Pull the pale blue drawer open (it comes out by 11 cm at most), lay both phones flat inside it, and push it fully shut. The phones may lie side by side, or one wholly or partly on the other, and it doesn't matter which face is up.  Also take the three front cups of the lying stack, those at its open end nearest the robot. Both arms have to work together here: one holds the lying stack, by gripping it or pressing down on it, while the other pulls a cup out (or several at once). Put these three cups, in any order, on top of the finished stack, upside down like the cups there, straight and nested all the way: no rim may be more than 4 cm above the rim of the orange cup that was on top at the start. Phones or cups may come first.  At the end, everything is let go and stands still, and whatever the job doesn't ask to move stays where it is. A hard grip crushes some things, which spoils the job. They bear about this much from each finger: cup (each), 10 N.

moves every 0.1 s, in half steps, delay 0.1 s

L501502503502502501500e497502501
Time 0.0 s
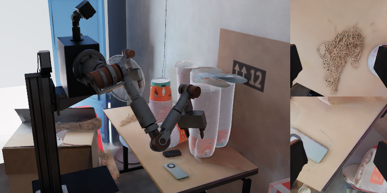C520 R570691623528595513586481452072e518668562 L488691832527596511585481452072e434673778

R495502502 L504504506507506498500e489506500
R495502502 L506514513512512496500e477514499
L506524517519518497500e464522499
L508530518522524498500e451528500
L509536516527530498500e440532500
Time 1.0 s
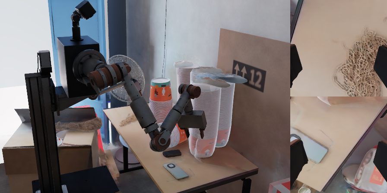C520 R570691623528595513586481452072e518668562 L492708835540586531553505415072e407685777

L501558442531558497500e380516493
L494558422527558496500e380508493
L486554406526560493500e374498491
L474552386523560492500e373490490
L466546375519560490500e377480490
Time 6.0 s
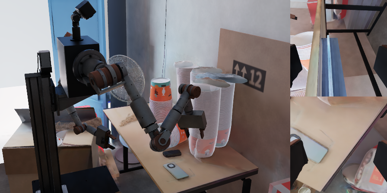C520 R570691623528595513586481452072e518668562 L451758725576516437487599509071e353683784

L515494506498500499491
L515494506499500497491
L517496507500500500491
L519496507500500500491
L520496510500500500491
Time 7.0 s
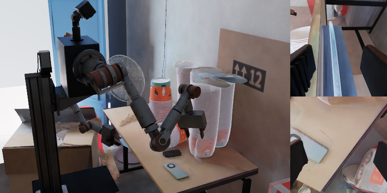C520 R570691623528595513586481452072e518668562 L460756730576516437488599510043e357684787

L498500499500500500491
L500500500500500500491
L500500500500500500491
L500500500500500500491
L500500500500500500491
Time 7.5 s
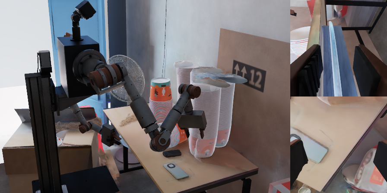C520 R570691623528595513586481452072e518668562 L460756730576516437488599510028e357684787

L500500500500500500491
L500500500500500500491
L500500500500500500491
L500500500500500500492
L500500500500500500494
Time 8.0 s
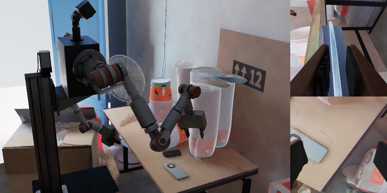C520 R570691623528595513586481452072e518668562 L460756730576516437488599510014e357684787

L500500500500500500495
L500500500500500500495
L500500500500500500495
L500500500500500500495
L489500496500500500506
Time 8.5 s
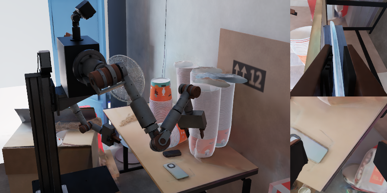C520 R570691623528595513586481452072e518668562 L460756730576515437488599509009e357684787

L478500491
L474500490
L476500490
L476502490
L474502490
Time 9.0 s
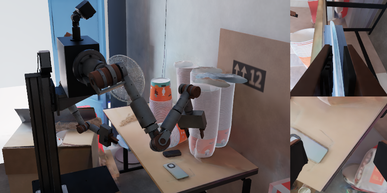C520 R570691623528595513586481452072e518668562 L455756728576515437487599509010e354683786

L473500492
L475500492
L476500490
L474500490
L472500489
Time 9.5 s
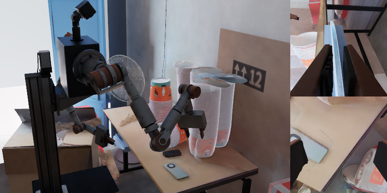C520 R570691623528595513586481452072e518668562 L449756725576515437487599509010e350682784

L474502490
L478502491
L481500493
L483500493
L485500494
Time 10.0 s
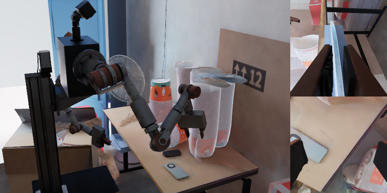C520 R570691623528595513586481452072e518668562 L443756723576515437487599509010e347680782

L485500494
L485500494
L489500496e496498509
L490500498e498500510
L491500496
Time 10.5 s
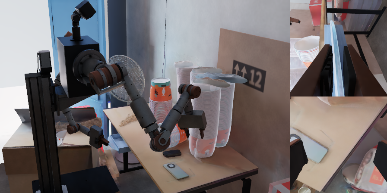C520 R570691623528595513586481452072e518668562 L440756722577515438487599509010e345679782

L491500496
L493500497
L493500497
L493500497
L493500497
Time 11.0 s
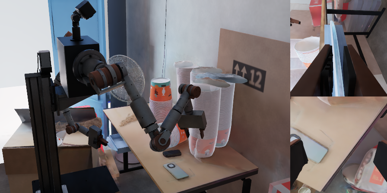C520 R570691623528595513586481452072e518668562 L438756721576515437487599509009e344679782

L494500498
L494500498
L494500498
L496500499
L496500499
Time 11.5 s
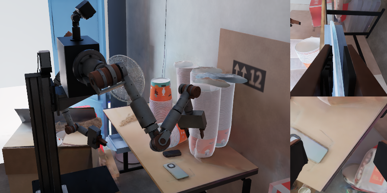C520 R570691623528595513586481452072e518668562 L437756720576516437487599509009e343679781

L494500498
L494500498
L495500496
L495500496
L496500499
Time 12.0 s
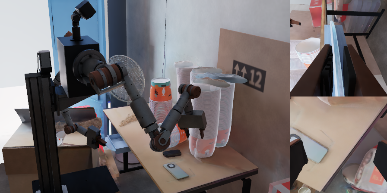C520 R570691623528595513586481452072e518668562 L436756720576515437487599509009e343678781

L496500499e500500511
Le500500511
hold
hold
hold
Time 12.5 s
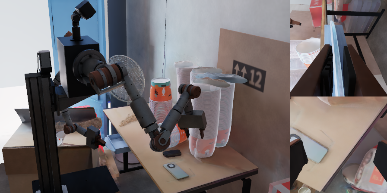C520 R570691623528595513586481452072e516669563 L435756720577515437487599509009e343678782

R502516507504508501500e491510507
R498560521510528508500e464532526
R489614534513550516500e431554548
R469652539512562520500e407564562
R451660537510562519500e398560563
R441642528504552517500e405546555
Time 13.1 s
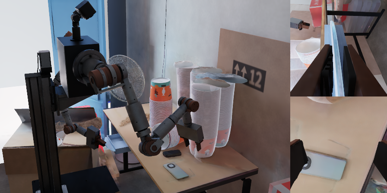C520 R568715631524596512562494422072e504678571 L435756720577515437487599509009e343678782

R455594516502532512500e438526538
R479536509500512504500e474510516
R493508502
hold
hold
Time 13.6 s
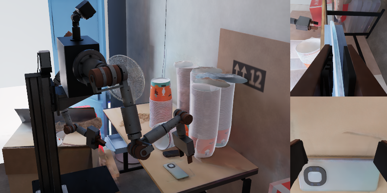C520 R561731634520598509545499411072e492684578 L435756720577515437487599509009e343678782

hold
R503512499500500500493
R503524497500500500493
R501528496
R499528497
R499528497
R498522499
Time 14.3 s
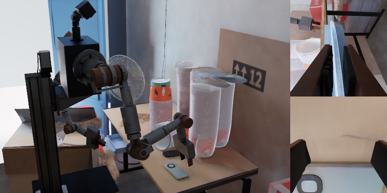C520 R562737634520597509545499411066e490684578 L435756720577515437487599509009e343678782

R500522500
R500526500
R498518499
R488508493500502500500
R479504487500506500500
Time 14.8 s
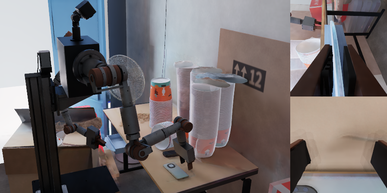C520 R562742633520598509545499411066e489685578 L435756720577515437487599509009e343678782

R474506483499508502500
R485504490
R484502491500504500500
R479500487500506500500
R474502483500506500500
